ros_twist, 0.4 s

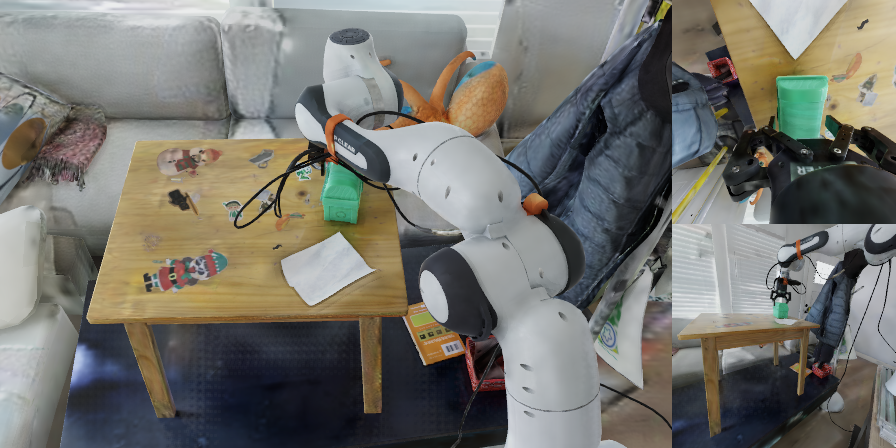R 722 57 74, 4 0 -100, 44 90 2, 87. Camera -132 370 966, 62 -21 -76, -32 -95 1

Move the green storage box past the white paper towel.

twist: {linear: {x: -0.004, y: 0.001, z: -0.044}, angular: {x: -0.01, y: 0.06, z: 0.00}}
gripper: {position: 0.087}
